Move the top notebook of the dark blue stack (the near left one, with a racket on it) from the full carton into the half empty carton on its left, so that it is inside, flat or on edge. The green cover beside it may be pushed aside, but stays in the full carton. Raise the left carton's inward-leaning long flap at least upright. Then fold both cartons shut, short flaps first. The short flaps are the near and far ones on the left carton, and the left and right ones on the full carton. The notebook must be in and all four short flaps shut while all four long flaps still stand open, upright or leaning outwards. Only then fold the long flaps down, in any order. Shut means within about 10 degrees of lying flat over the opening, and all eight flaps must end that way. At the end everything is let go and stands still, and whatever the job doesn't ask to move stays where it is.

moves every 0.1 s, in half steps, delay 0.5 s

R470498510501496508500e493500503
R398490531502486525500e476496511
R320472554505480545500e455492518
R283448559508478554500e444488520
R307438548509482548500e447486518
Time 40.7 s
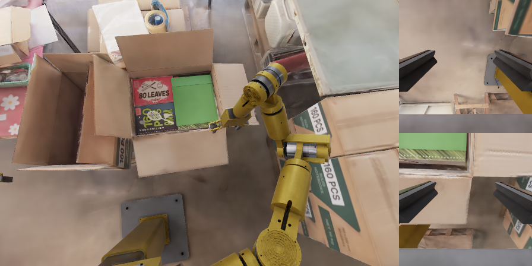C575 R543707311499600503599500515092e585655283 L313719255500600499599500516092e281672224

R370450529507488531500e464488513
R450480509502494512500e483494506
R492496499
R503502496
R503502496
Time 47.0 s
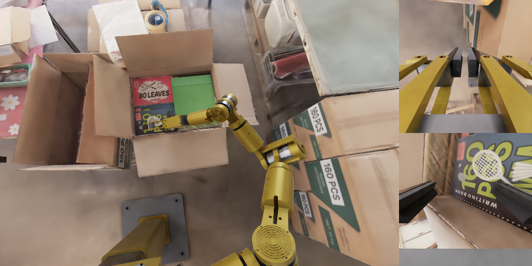C575 R460720315429571505570568524092e580675275 L331692275519598509597480511008e279648235

hold
R502490498
R502480498
R504478501500500498500
R506478501501500496500
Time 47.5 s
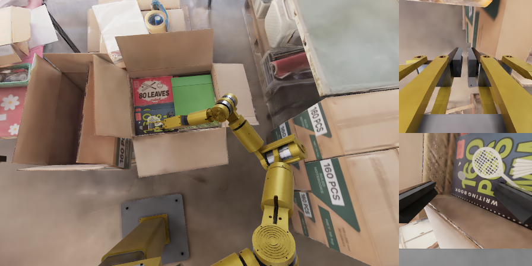C575 R460720315429571505569568524092e579675275 L331692275520598509597480511008e280647235

R512480500501502492500
R516482498502502488500
R516482498502502488500
R516480498501502490500
R516482498501502490500
R516482498502502488500
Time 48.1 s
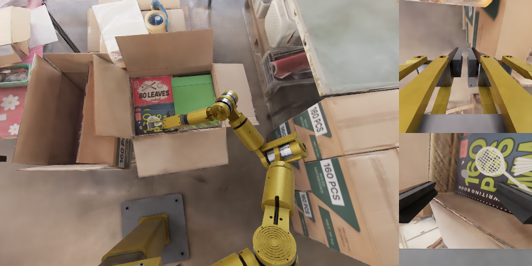C575 R461716314432573504572566522092e579672277 L331692275520598509597480511008e280647235

R517480496502500488500
R516480498501500490500
R508488501
R500494502
hold
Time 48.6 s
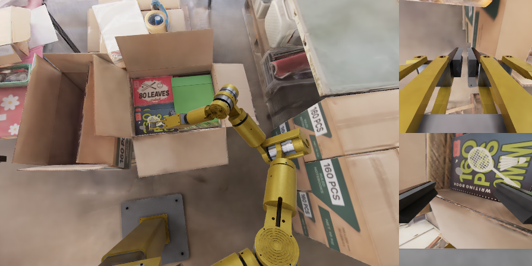C575 R467712313441581506580557520092e577666281 L331692275520598509597480511008e280647235

hold
R508504499498500500500 L505492507500500498491
R514508498494502497500 L512484514503500496491
R518512499490502497500 L516482516503502494500
R518510501490500499500 L514482516503502494500
